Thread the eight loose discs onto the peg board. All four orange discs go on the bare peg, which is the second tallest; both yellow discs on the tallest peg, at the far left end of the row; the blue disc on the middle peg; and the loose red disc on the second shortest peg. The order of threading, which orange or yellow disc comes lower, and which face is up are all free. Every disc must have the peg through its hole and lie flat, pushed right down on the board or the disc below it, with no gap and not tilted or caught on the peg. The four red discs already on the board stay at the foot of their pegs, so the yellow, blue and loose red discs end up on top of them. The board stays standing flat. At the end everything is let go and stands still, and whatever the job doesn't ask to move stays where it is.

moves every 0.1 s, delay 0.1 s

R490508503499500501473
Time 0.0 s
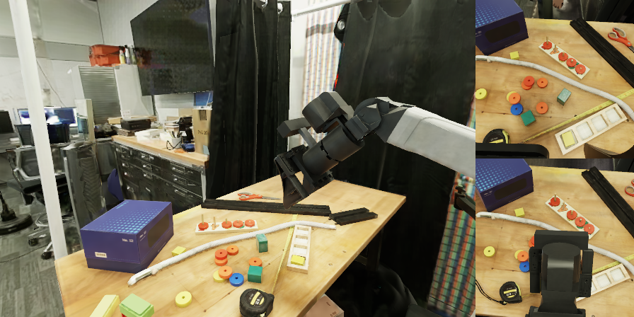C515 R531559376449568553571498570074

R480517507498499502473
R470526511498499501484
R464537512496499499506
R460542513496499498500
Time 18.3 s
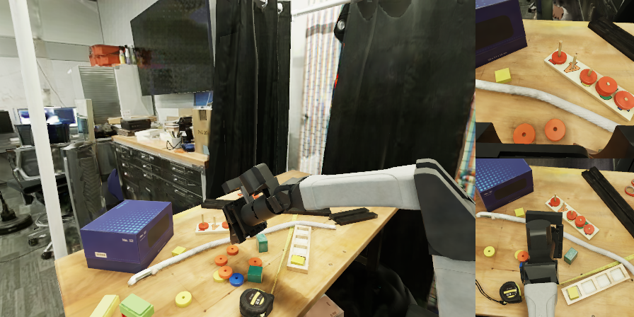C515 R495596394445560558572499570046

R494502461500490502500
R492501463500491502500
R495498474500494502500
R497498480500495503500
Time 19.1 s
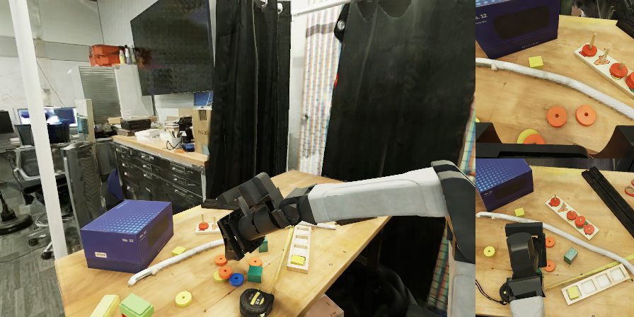C515 R492597381438559552564499577046

R499500484
R500499485
R500499486499499502500
R501499488
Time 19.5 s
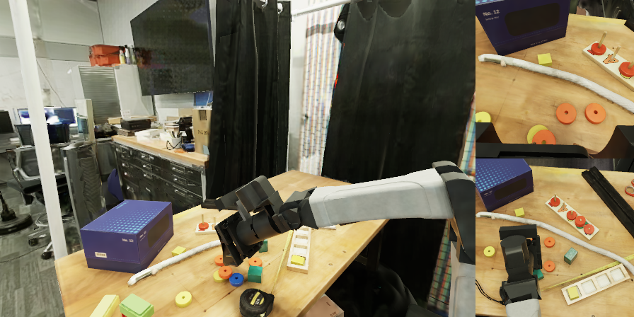C515 R491598377437559550562498579046

R502498492
R503498494
R503498495
R503498494
R503498495
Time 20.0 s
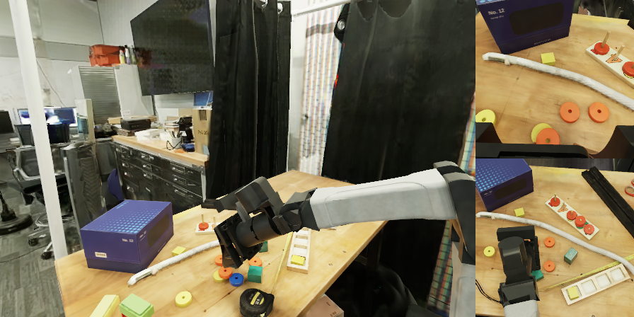C515 R491598376437559550561499579046

R502498495
R500499497
R499500498
R500502499
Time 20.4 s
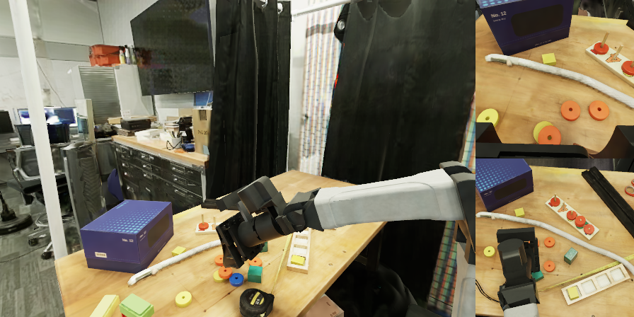C515 R492597375436559550562500579046

hold
hold
hold
hold
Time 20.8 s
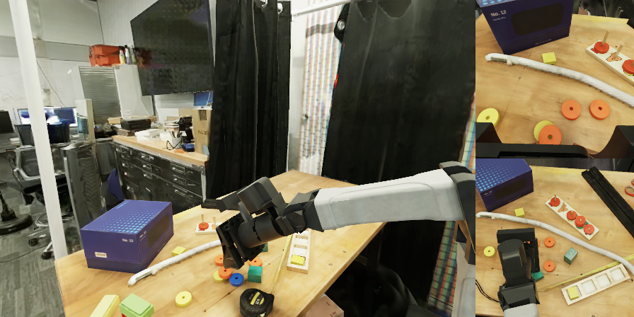C515 R492598375436559550562500579046

hold
R494505501500498500500
R489509502
R488510502500497500500
R488516502500497499500
R489519501499496498500
R490520501499496498500
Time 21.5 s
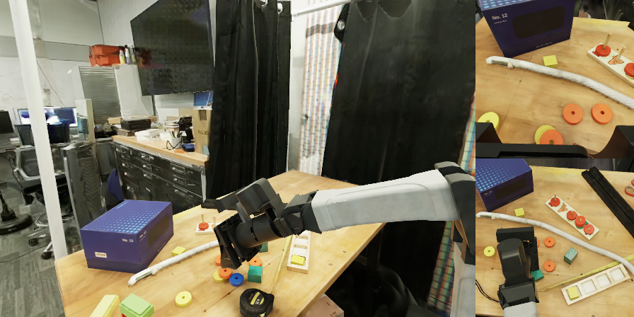C515 R489598376435557550562501579046

R492520500499496498500
R494521500499497498500
R495521499499497498500
R496521500499497498500
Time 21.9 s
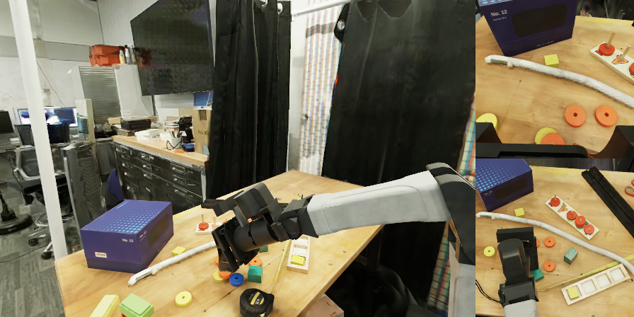C515 R489601376435557550561501579046

R496519500499497497500
R496516500499497497500
R496514500499498498500
R496512500499498498500
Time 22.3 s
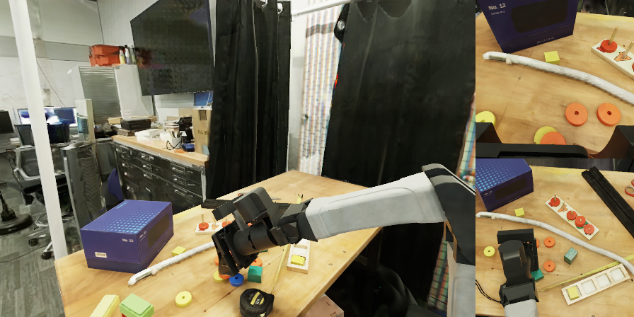C515 R488603376435557550561501579046

R497512499499498498500
R498512499499498497500
R499507499
R500503499
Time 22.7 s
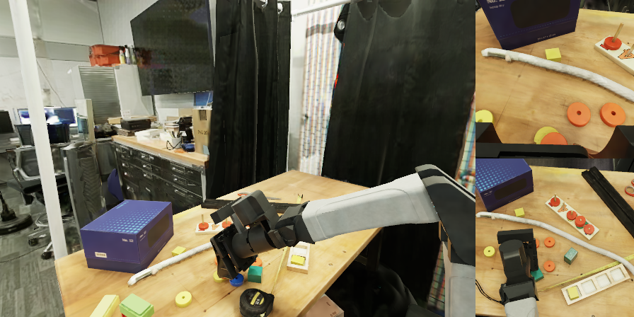C515 R488606376435559548560500580046

hold
hold
hold
R500499500500500500477
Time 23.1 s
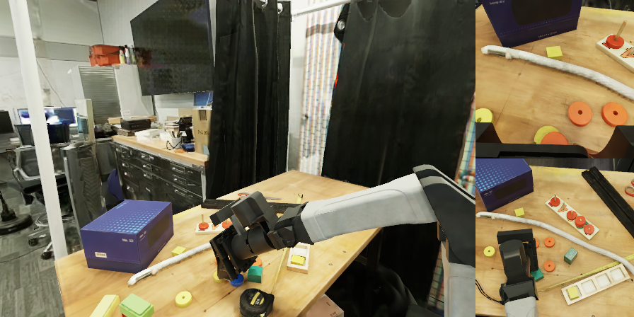C515 R488606376435559548559500581046

R500499500500500500476
R500499500500500500487
R501499500500500500491
R501499500500500500491
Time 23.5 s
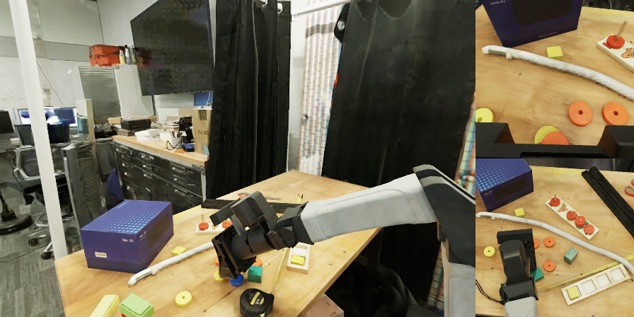C515 R487606376435559548559500581032

R500499500500500500491
R501487500501500501490
R501474500501500502490
R498462514503503503490
R496451527504507505490
R493454541505510507490
R495471549504512505490
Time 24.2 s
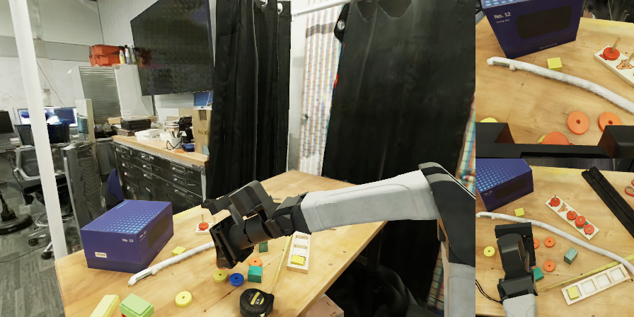C515 R484594380432553551560501580032

R500493550502514501490
R501505549500514499490
R500502548500514500490
R499493547501514502490
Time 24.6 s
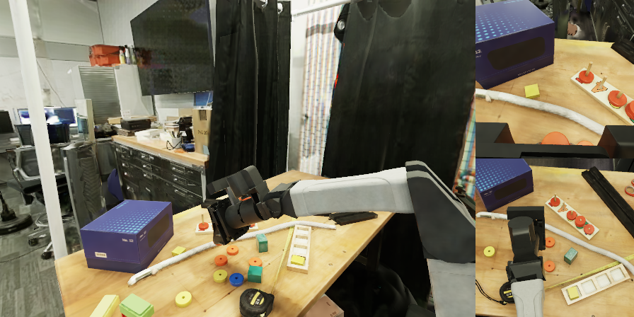C515 R483594394438552558568500573032

R499486550503515503490
R499485551503515503490
R499489549503515503490
R499495549502515502490
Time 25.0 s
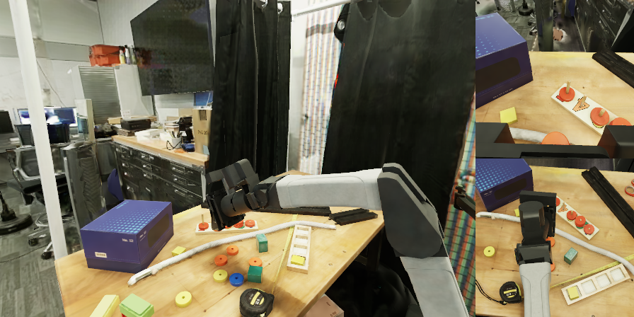C515 R480589409443547567576500565032

R499499546501513501490
R498501542500512501490
R498503535499509500490
R498504528499507500490
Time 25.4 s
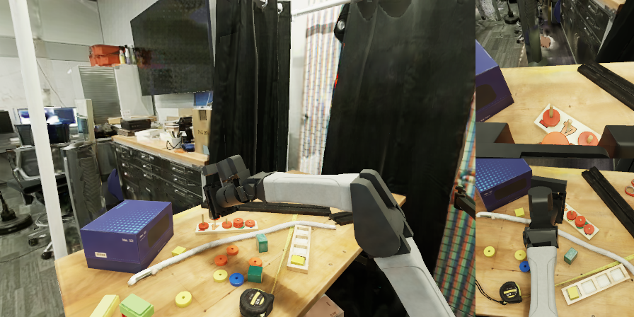C515 R477589421449545573582500558032

R498505523499505499490
R500506519499505499490
R501506517499504499490
R505507515499504499490
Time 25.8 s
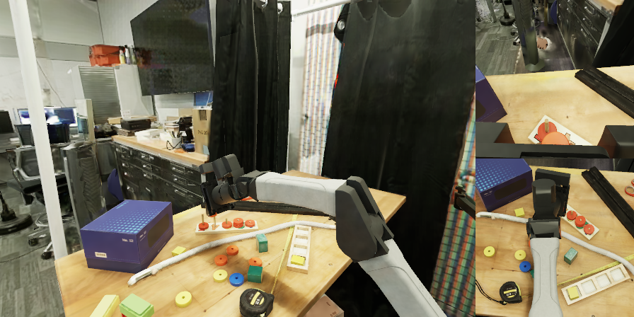C515 R474590426449545573582499557032

R507507515499504499490
R508507515499504500490
R507507515499504500490
R505506514499503500490
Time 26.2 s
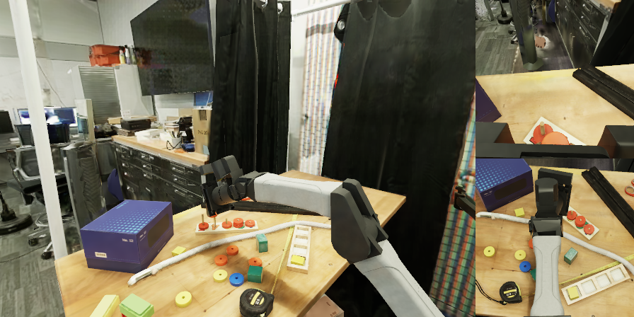C515 R475592428451546574583499556032

R504503511
R504502509
R504501506
R503500506
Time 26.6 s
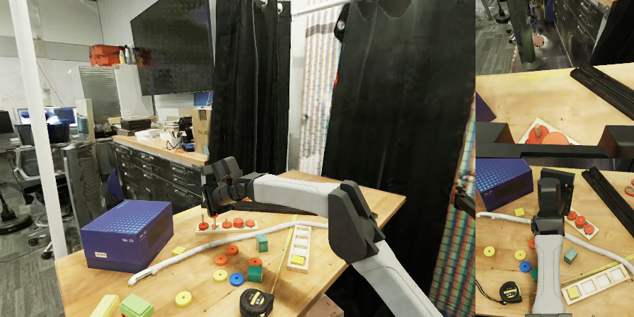C515 R475593429451546574583499555032

R504500506
R504500506
R503501506
R502502504
R501502502
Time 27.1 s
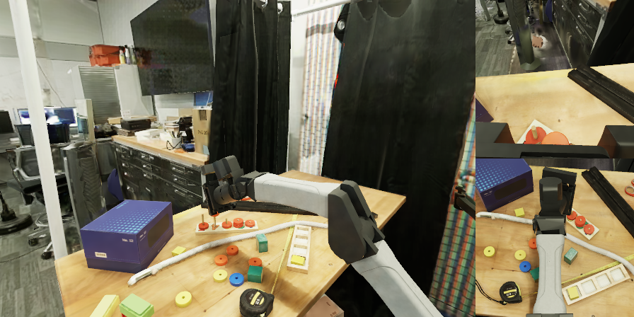C515 R476592431452546575584499554032

R500502499
hold
hold
hold
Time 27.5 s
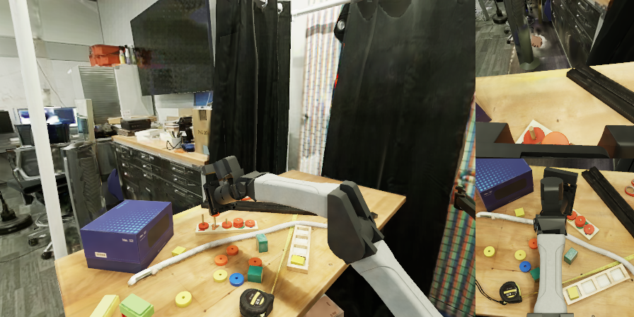C515 R476593431453547575584500554032

R500502499
R501502499
R501503499500500499490
R502504498500499498490
R501506499
R501510499499499497490
R501512499499500497490
R501513499499500497490
R501512499499500497490
R502511500
R502510500
R502509500
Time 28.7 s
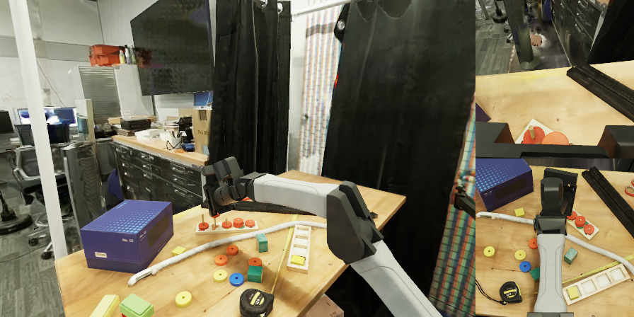C515 R476594431453547574584500554032

R501509500
R501509501
R501509501
R500506502
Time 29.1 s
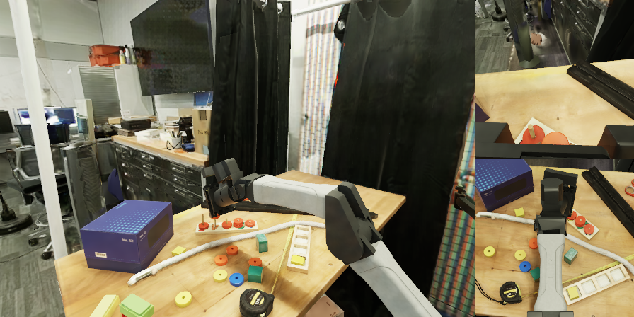C515 R476596431453548574584499554032

R500504501
R501504501
R501504501
R501504501
R501504501
R501504502
R501504501
R501504501
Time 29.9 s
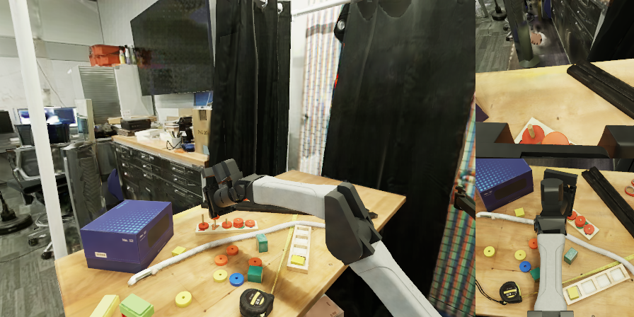C515 R476596432454548574584498554032

hold
R500494500
R500490500
R500490500
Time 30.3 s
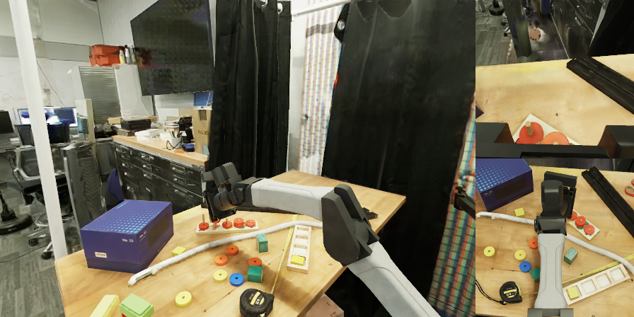C515 R477599432455550574584497554032

R500490500
R499490499501500502517
R500490500501500502517
R500490500501500502514
R500491500
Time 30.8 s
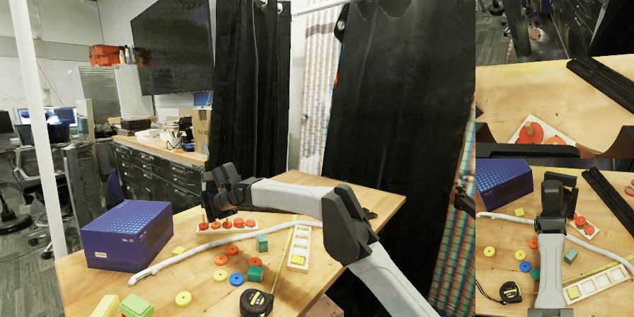C515 R477599432455550574584497554048

R499491499
R499491499
R499491499
R500491500
R500491500
R500492500
R499486500501500503500
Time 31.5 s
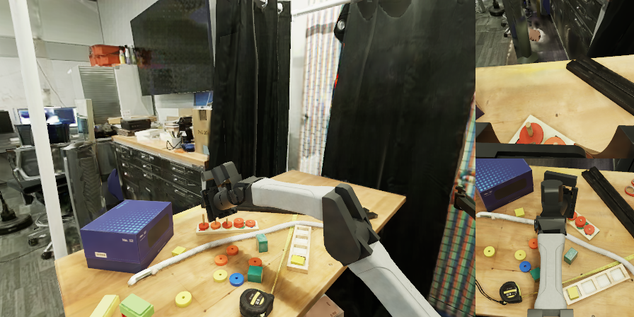C515 R477598432454549574584498554048

R499481500501500504500
R506478489
R513476477
R514483463499497500500
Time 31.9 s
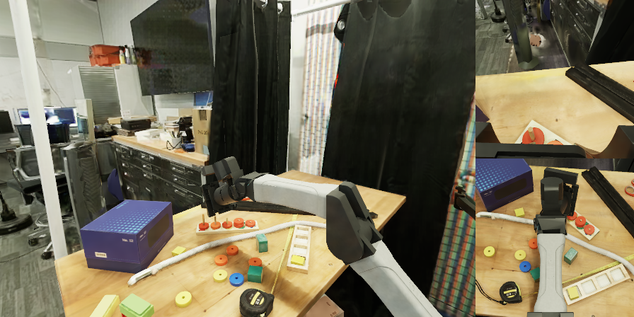C515 R479591429454548575585499553048

R509491459499496500500
R499503463499495500500
R490516461499492499500
R487524461498491499500
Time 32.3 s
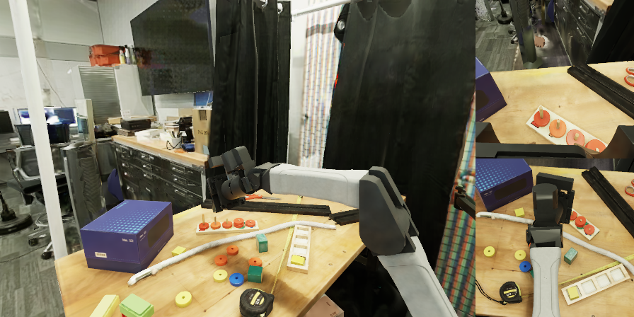C515 R482584417450546573582500557048

R487526459498490499500
R486520456499489500500
R484513455500488501500
R484510455500488502500
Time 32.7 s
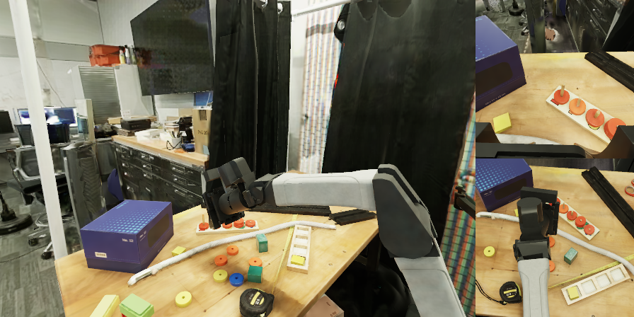C515 R480590403445550567577499564048

R484510456500487502500
R485513456500487501500
R486517456500488499500
R486518455500487499500
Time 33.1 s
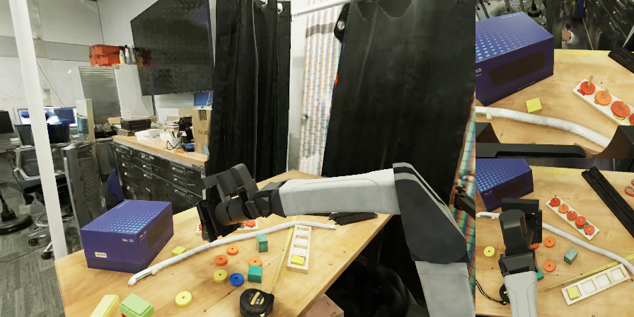C515 R477590389437548561569500572048

R486518453500487499500
R487518454500487499500
R487517455500488499500
R488516459500489499500
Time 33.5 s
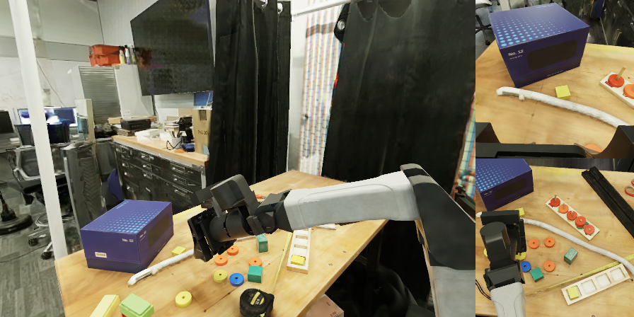C515 R473592375430548553560500580048

R490516464500490499500
R492516470500491499500
R495515479500493499500
R495514482500494499500
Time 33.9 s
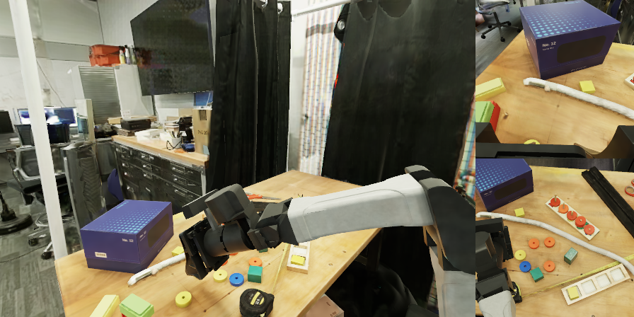C515 R470594365426548547553500585048

R496514484500495499500
R496514484500495498500
R496514484500495498500
R496514486500495498500
